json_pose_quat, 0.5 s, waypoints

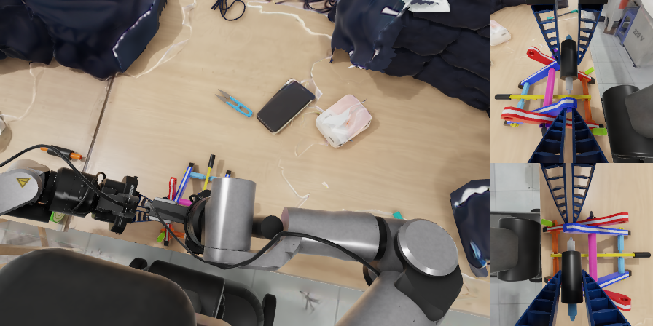R 207 -10 140, -2 32 -95, 100 6 0, 27. L 202 77 116, 5 -85 -52, -100 -6 0, 7. Camera 189 -120 911, 21 6 -98, 26 -97 0
{"right": {"position": [0.207, -0.010, 0.140], "rotation": [0.117, -0.677, -0.718, -0.111], "gripper": 0.027}, "left": {"position": [0.202, 0.077, 0.116], "rotation": [0.335, 0.635, -0.599, 0.354], "gripper": 0.007}}

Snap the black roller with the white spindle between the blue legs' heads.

{"right": {"position": [0.206, 0.001, 0.133], "rotation": [0.144, -0.670, -0.715, -0.138], "gripper": 0.000}, "left": {"rotation": [0.335, 0.635, -0.600, 0.353]}}
